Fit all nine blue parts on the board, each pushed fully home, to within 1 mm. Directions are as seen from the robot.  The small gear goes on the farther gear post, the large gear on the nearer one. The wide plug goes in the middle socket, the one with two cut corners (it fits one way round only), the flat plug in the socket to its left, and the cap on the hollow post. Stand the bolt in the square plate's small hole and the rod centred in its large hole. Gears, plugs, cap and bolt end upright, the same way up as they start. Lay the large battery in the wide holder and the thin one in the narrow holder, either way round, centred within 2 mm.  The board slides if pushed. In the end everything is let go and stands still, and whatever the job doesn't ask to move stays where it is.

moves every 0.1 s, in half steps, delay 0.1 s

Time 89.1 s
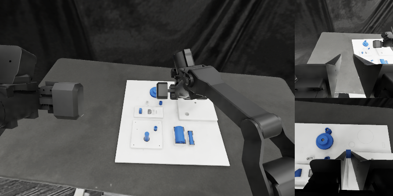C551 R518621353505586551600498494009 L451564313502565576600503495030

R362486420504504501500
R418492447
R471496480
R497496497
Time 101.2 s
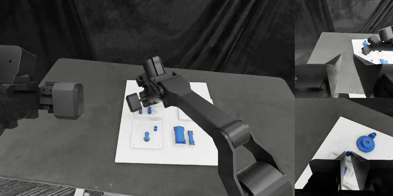C551 R501624354480582553593498537010 L451564313502565576600503495030

R500510500
R499510502
R497508501
R500506500
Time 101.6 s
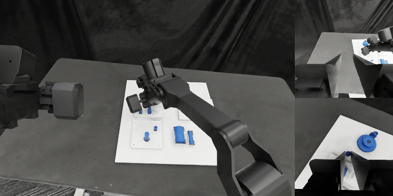C551 R501626354480582553593498537010 L451564313502565576600503495030

R500508500
R499506502
R498506499
hold
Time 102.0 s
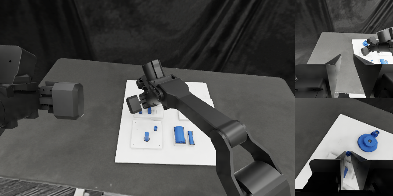C551 R501627354480582553593498537010 L451564313502565576600503495030

hold
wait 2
R499500502
R503502503
hold
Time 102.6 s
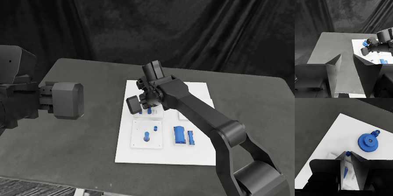C551 R501627354480582553593498537010 L451564313502565576600503495030

hold
R500502500500500500512
R500502500500500500512
R500500500500500500509
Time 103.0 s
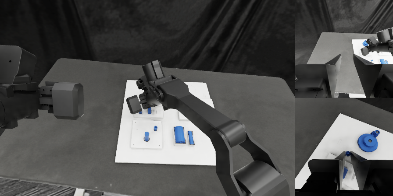C551 R501627355480582554593498537024 L451564313502565576600503495030

hold
R500488500
R500478500
R501468498
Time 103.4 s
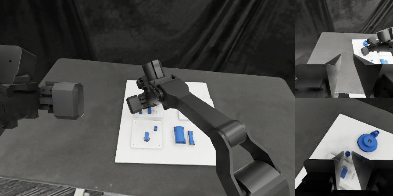C551 R501625354480582553593498537021 L451564313502565576600503495030

R503474499
R500480500502500501540
R500482500500500500540
R500490500500500500540
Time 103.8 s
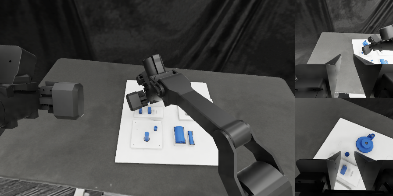C551 R501621355480582554593498537063 L451564313502565576600503495030

R502496501500500500530
R501502498500500500516
hold
hold
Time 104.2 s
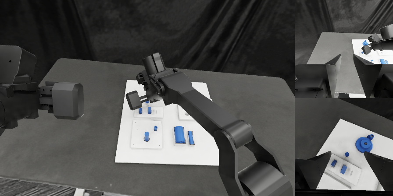C551 R501621354480582553593498537086 L451564313502565576600503495030

hold
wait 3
R503492492
R513476468494504500500
R525458437490510499500
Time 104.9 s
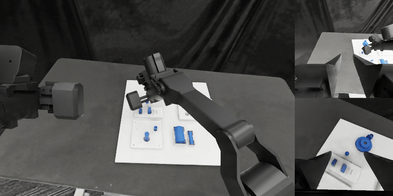C551 R502619352481583553593498537086 L451564313502565576600503495030

R540442406486514497500
R549444386487516496500
R558450378487518496500
R556464382487516496500
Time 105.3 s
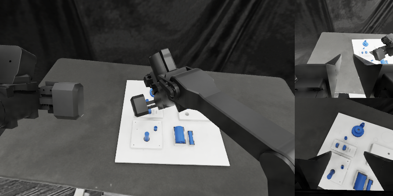C551 R512605329489588546597499525086 L451564313502565576600503495030

R549474403489512496500
R532488437494508498500
R513494473
R502500494
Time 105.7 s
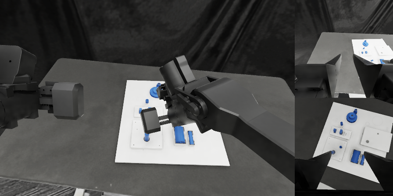C551 R518602318493590544598498520086 L451564313502565576600503495030

hold
hold
hold
hold
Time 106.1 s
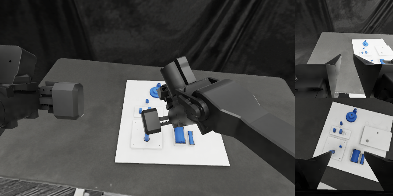C551 R518602318493590544598498520086 L451564313502565576600503495030

hold
hold
hold
hold
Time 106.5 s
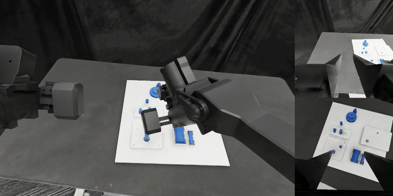C551 R518602318492590544598498520086 L451564313502565576600503495030

hold
hold
hold
hold
